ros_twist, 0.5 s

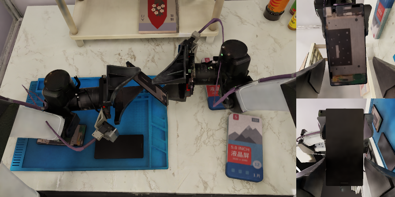R 309 15 157, 1 100 -2, -2 -2 -100, 69. L 322 71 152, 11 -99 -1, -1 1 -100, 86. Camera 1 1 701, 45 6 -89, 3 -100 -5

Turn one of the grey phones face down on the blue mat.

right_twist: {linear: {x: 0.000, y: 0.000, z: 0.000}, angular: {x: 0.00, y: 0.00, z: 0.00}}
right_gripper: {position: 0.055}
left_twist: {linear: {x: 0.002, y: 0.000, z: 0.002}, angular: {x: 0.00, y: -0.01, z: 0.00}}
left_gripper: {position: 0.055}
